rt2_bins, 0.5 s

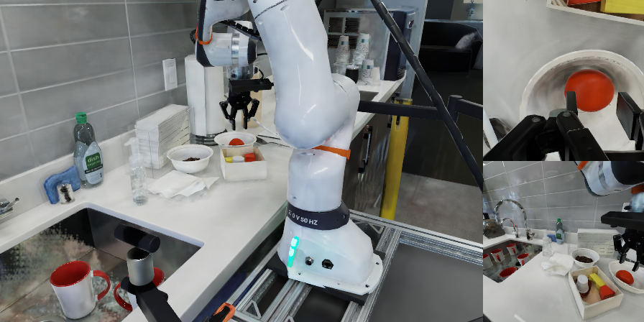R 431 -404 115, 1 -1 -100, 64 77 0, 39. Camera -239 672 526, 48 -78 -39, -85 -52 0

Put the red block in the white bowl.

0 102 147 127 128 129 115 144
